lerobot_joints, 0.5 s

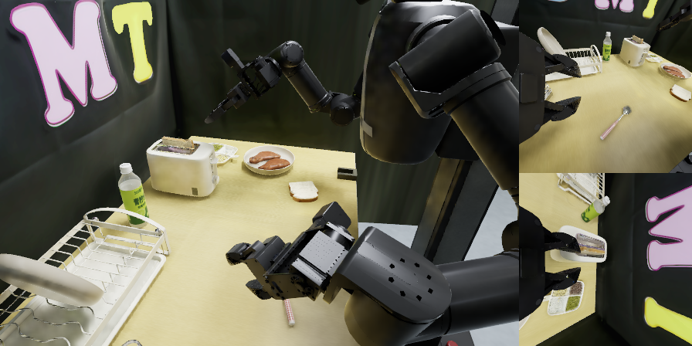R joints -24 0 3 -121 -39 89 -36, 578 -147 258, 77 5 -63, 6 -100 -1, 36. L joints 38 34 46 -106 -25 -50 -58, 303 410 181, 56 -42 -72, -69 25 -68, 48. Camera 171 805 662, 20 -83 -52, -97 -23 0
{"right_j1.pos": -24.3, "right_j2.pos": -0.2, "right_j3.pos": 2.7, "right_j4.pos": -121.4, "right_j5.pos": -38.9, "right_j6.pos": 88.7, "right_j7.pos": -35.7, "right_grip.pos": 39, "left_j1.pos": 37.6, "left_j2.pos": 33.9, "left_j3.pos": 46.3, "left_j4.pos": -106.4, "left_j5.pos": -25.4, "left_j6.pos": -50.1, "left_j7.pos": -58.0, "left_grip.pos": 51}

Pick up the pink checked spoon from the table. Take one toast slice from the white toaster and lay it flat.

{"right_j1.pos": -32.9, "right_j2.pos": -0.1, "right_j3.pos": 4.5, "right_j4.pos": -107.1, "right_j5.pos": -58.5, "right_j6.pos": 85.9, "right_j7.pos": -57.0, "right_grip.pos": 37, "left_j1.pos": 36.6, "left_j2.pos": 35.4, "left_j3.pos": 46.8, "left_j4.pos": -103.6, "left_j5.pos": -31.0, "left_j6.pos": -59.2, "left_j7.pos": -53.7, "left_grip.pos": 51}
